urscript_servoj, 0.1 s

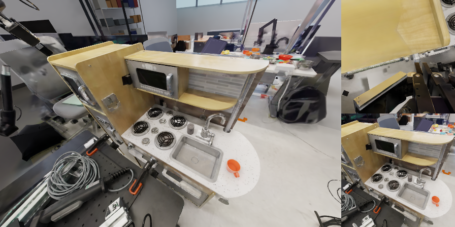R joints 22 -15 23 -134 -17 129 -114, 406 319 502, 38 -10 -92, -21 -98 2, 8. Camera 291 -296 574, 58 44 -68, 55 -83 -7
servoj([0.3802, -0.2689, 0.3948, -2.3310, -0.2938, 2.2551, -1.9925])
rq_move(232)

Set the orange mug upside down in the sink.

servoj([0.3964, -0.4262, 0.2958, -2.4607, -0.1525, 2.2308, -2.0510])
rq_move(200)
